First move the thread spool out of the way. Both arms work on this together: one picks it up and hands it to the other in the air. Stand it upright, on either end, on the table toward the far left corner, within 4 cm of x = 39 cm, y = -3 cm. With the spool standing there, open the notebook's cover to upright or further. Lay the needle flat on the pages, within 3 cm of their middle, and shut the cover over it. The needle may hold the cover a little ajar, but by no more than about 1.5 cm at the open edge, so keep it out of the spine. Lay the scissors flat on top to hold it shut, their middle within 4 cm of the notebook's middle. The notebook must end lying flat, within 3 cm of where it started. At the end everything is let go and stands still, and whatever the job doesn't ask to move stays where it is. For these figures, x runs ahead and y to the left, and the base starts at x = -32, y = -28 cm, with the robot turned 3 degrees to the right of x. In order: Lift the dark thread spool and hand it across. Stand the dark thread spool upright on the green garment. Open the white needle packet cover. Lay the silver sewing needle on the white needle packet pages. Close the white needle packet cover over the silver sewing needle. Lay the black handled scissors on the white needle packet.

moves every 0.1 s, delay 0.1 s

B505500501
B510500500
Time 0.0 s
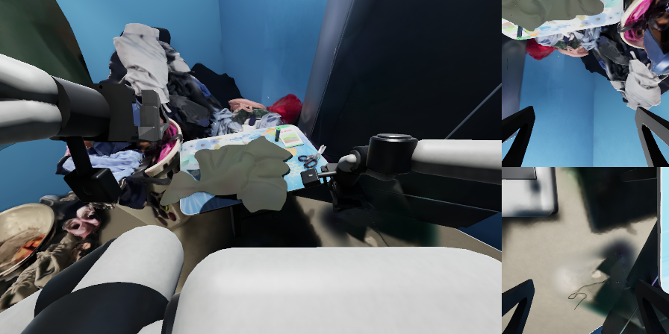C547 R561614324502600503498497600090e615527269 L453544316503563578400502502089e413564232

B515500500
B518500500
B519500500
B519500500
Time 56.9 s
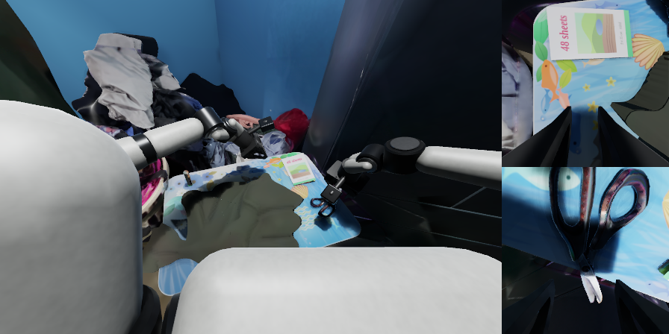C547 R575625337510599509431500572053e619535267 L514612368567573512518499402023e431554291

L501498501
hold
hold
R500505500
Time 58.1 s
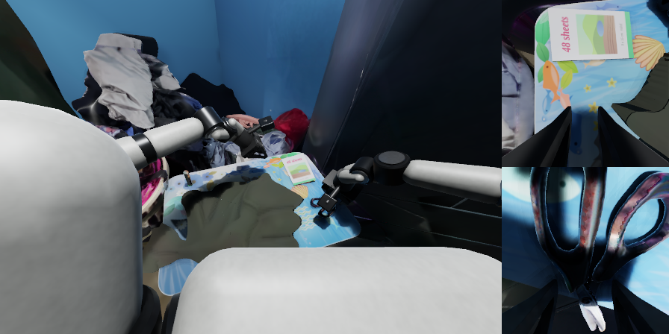C547 R575636337511599510430500571047e618541269 L514612368567573512519499402023e431554291

R498502500500499500494
R499502499
R499502499
R499502499
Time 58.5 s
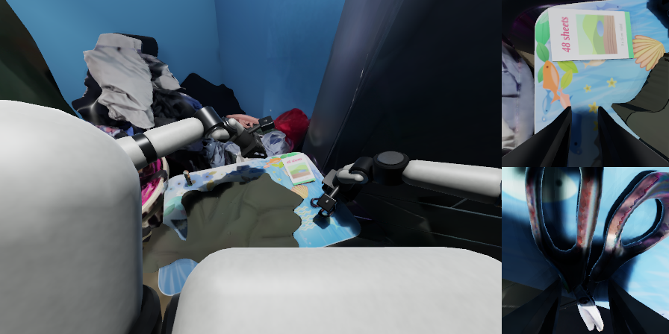C547 R575636338511599511429500571041e618542269 L514612368567573512519499402023e431554291

R499502499
R499502499499500500466
R499502499499500500466
R499502498499499500478
R499502498499500501478
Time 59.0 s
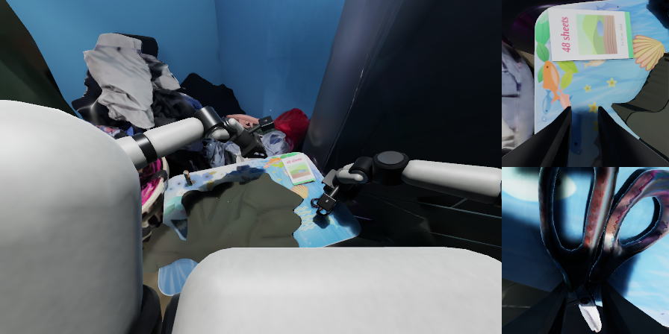C547 R575636338511599511429500571030e618541269 L514612368567573512519499402023e431554291

R499502498499500501478
R499502498
R499502499
R499502498
R499502498
R499502498
R499502498
R499502499
R499502498
R499497499
R498491500
R497481501
R497472502
R495467507501498499490
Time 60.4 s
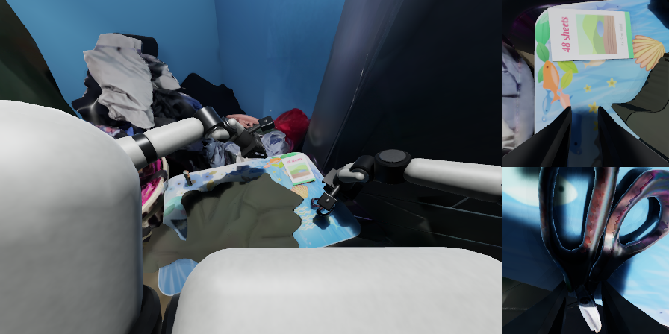C547 R573632337509599509430500571030e618539269 L514612368567573512519499402023e431554292

R495467509501497499490
R486474512500492499490
R479477518500489498490
R466484527500483498490
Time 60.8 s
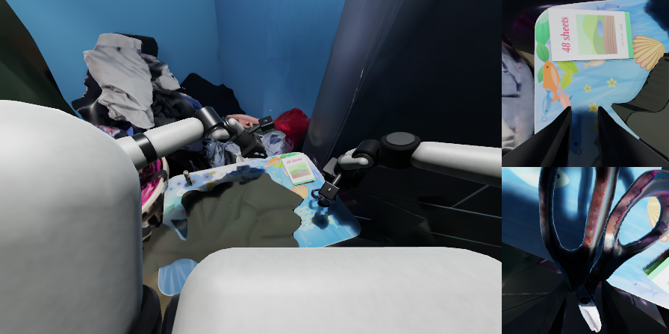C547 R570623341510599510425501566030e617537271 L514612368567573512519499402023e431554291

R462490533501479497490
R465496539501477498490
R471500542500477498490
R484506543501481497490
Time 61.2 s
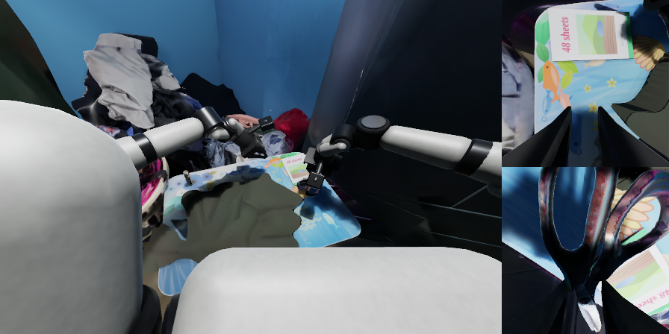C547 R558622353509599512409504542029e610546282 L514612368567573512519499402023e431554291

R489510540501484498490
R492513531500489499490
R492514525501493500490
R490512516501495501490
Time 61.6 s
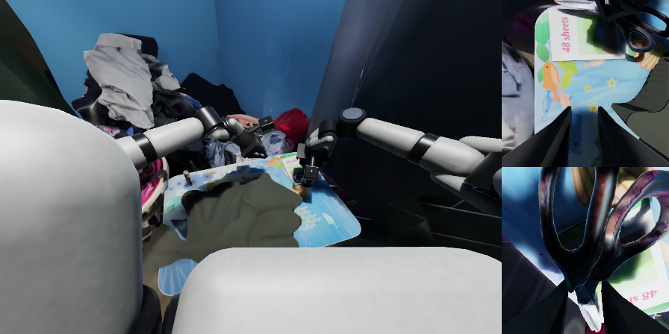C547 R555629368511598514403508523029e600554293 L514612368567573512519499402023e431554291

R492511509
R495508503
R497505502
R499503501
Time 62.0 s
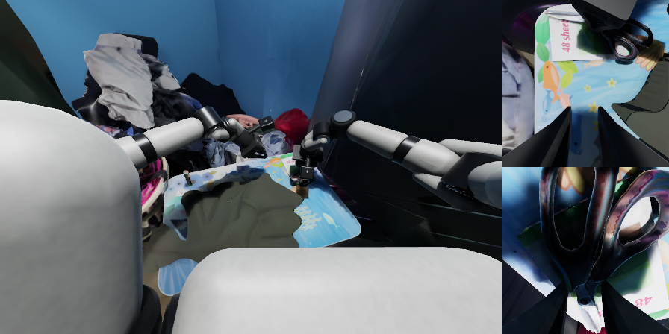C547 R553632371510598515403507521029e596557296 L514612368567573512519499402023e431554291

R499503500
hold
hold
hold
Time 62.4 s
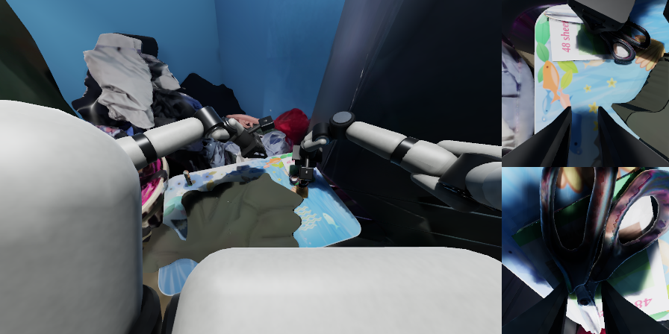C547 R553633371510598515403507521029e596557296 L514612368567573512519499402023e431554291

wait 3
R500499500500500500514
R500498500500500500511
R500494500500500500520
R500488500500500500511
